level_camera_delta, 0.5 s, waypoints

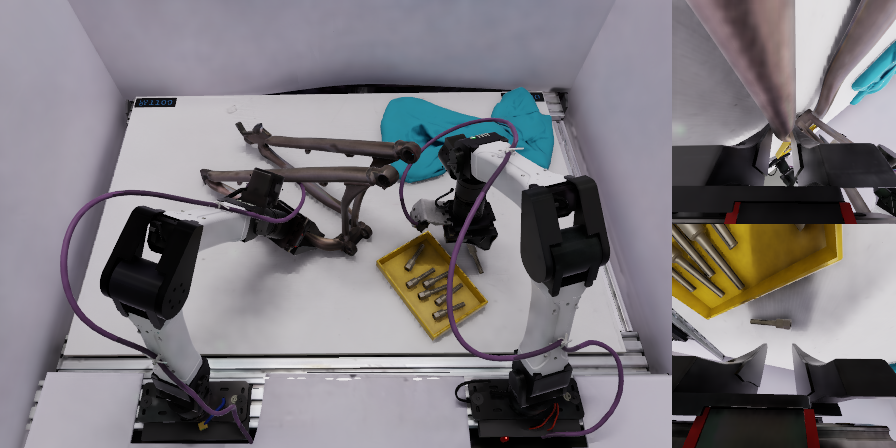R 287 902 496, 8 98 -16, -7 17 98, 41. L -67 924 511, 44 83 34, 51 -54 66, 28. Camera 953, -2 86 51, 100 2 0

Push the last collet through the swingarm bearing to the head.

R490507512500520501501 L498498505500499500472
